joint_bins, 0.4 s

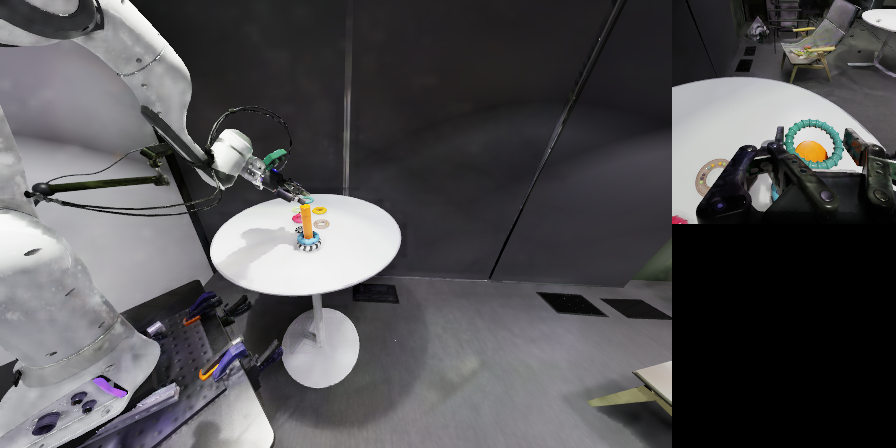R joints 19 11 8 -127 -78 120 -48, 593 95 222, 56 -66 -50, -76 -65 0, 65. Camera 192 -485 498, 61 63 -49, 72 -70 -1

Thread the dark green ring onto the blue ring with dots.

129 137 128 128 123 128 137 134
